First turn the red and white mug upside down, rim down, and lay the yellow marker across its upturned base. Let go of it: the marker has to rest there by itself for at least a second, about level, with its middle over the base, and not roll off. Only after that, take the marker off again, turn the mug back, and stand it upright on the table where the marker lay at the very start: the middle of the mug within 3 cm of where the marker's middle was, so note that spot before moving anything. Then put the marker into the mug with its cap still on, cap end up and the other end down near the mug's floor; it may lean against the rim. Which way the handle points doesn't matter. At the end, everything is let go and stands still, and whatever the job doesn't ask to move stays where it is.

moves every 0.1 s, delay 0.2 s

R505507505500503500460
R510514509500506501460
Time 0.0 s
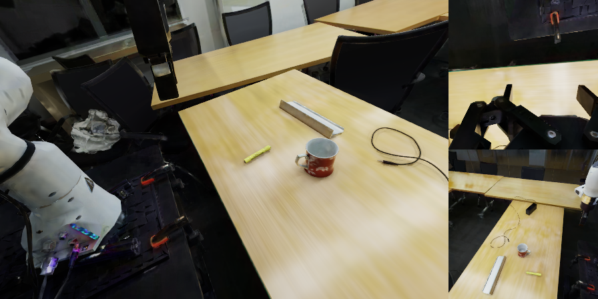C541 R477529313497597476475523594088e361447309

R515521514501513502461
R519525517501520503471
R521524518502525503481
R523522517502528503490
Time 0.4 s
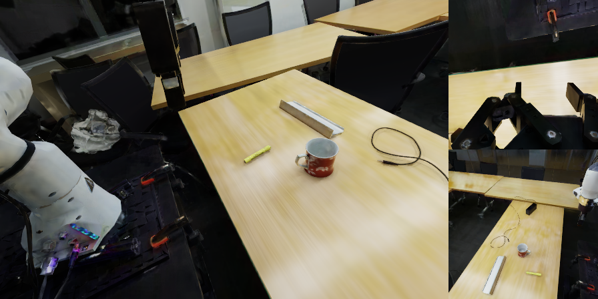C541 R478532315495597476481522596060e365445310

R523520516502530504500
R523519515502530504500
R523519515502530503500
R523519515502530503500
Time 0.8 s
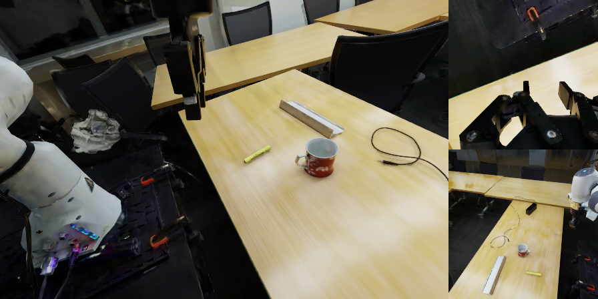C541 R483540320486597481505520598045e377441313

R523519515502530503500
R523519516503530503500
R523519516503530502500
R523519516503531502500
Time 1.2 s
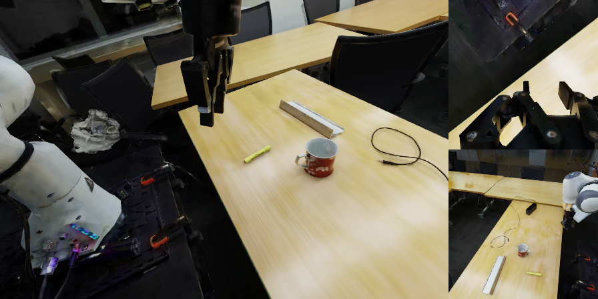C541 R487546324479597489532518593045e389439316

R522519516503531502500
R522519516504530502500
R522519515504530501500
R522519515504530501500
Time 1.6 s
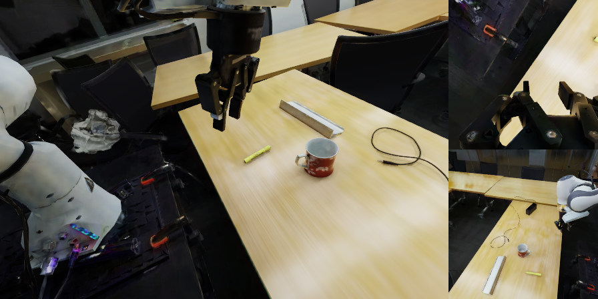C541 R492552328475597499558516580045e399439317

R521519515504531501500
R521519515504531501500
R521519514504530501500
R521519514504530500500
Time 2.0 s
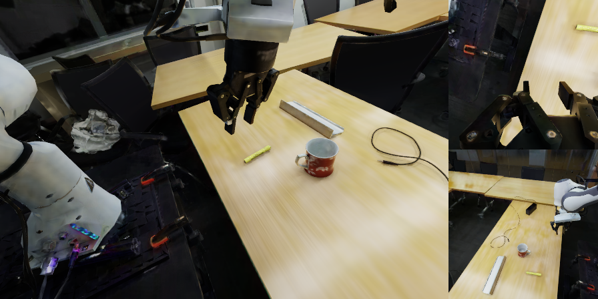C541 R497558333476597510578513561045e406439318

R521519514503530500500
R520519514503531500500
R519520514504531500500
R518521514504531499500
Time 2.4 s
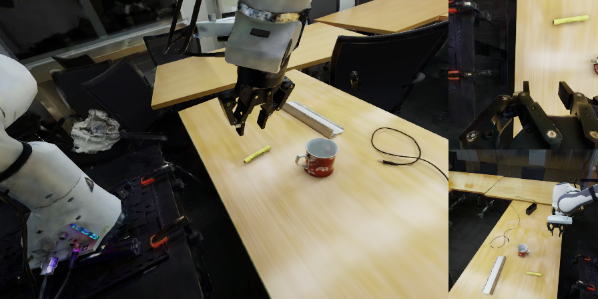C541 R503564337480596520592511537045e411440319

R516521514504530499500
R515521514503530499500
R514521515503530499500
R514521516503530498500
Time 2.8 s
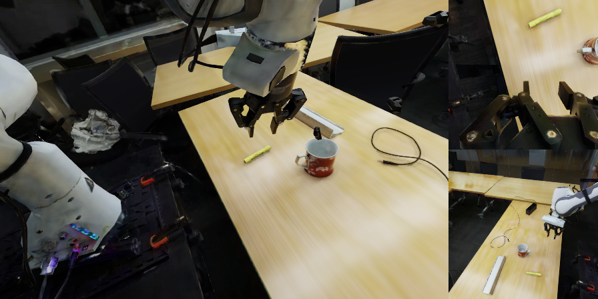C541 R509570341489595528599509509045e416441319

R514521517503530498500
R514521516503530498500
R514520516503530498500
R514520515502530498500
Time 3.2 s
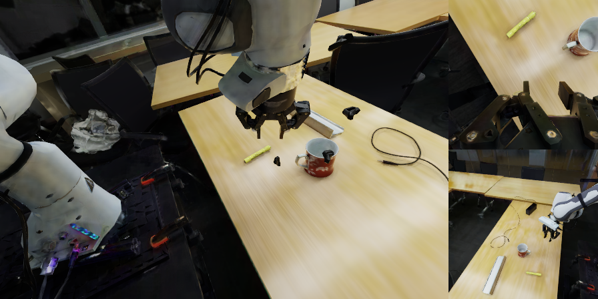C541 R514576345500594533598507480045e420442321

R514521515502530498500
R514521514502530498500
R514521514502530498500
R515521513501530497500
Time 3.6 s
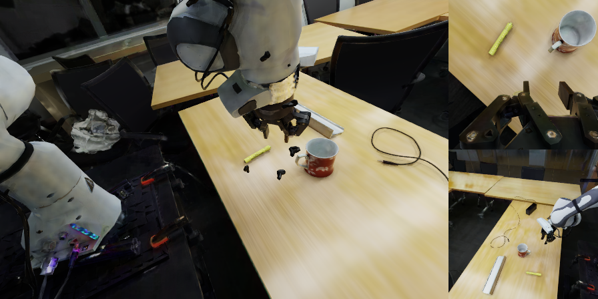C541 R519582349513593534588505453045e424444323

R515521513501530497500
R516521514501530497500
R517521515501530497500
R520521515501530497500
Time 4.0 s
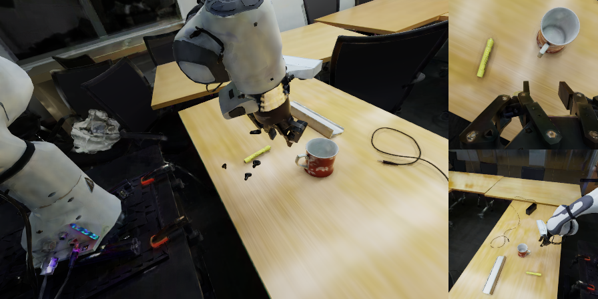C541 R523588353525592529571503430045e430447327

R522522515501530497500
R523522515501529497500
R519518511501522498500
R518516510501517498500
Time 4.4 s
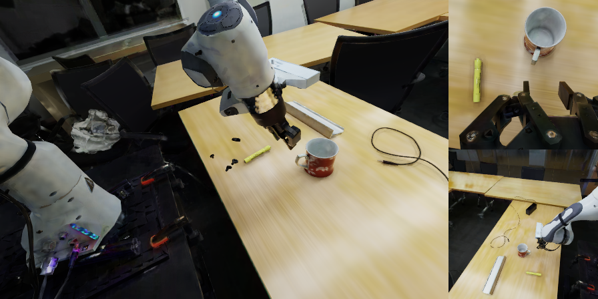C541 R526594356535591520548500412045e437451332

R516514508501513498500
R516511508501511498500
R514510507502509499500
R513509505502508499500
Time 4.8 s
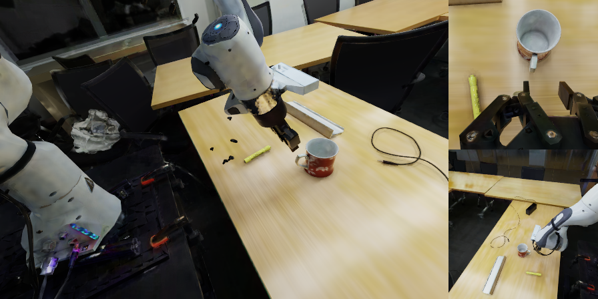C541 R529599359540591514534499406045e445457335

R512508505502507499500
R511507505501507499500
R511507506501507499500
R510505505501506499500
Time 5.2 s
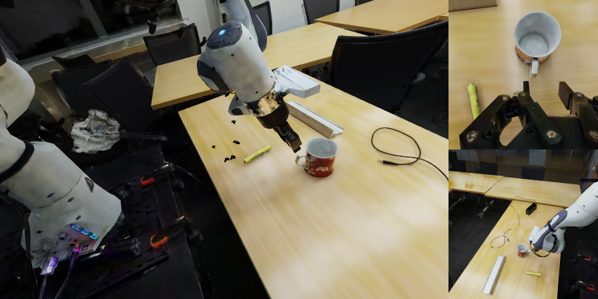C541 R532601361541590512529499404045e449461334

R507502504501504499500
R505500503501503499500
R504499503501503499500
R504498502
